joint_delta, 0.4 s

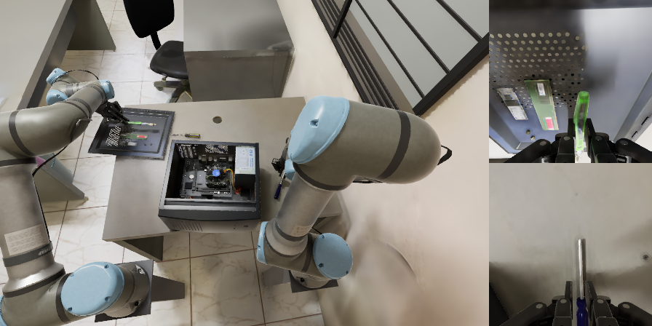R joints 70 -76 142 -154 -89 9, 384 -308 52, -1 0 -100, -50 -87 0, 17. L joints 99 -31 60 -105 -124 -66, 745 415 55, -9 -57 -82, 98 -17 1, 13. Camera -59 -14 980, 48 -12 -87, -13 -99 6

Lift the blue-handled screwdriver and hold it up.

R490493523481500465501 L500500500500500500487
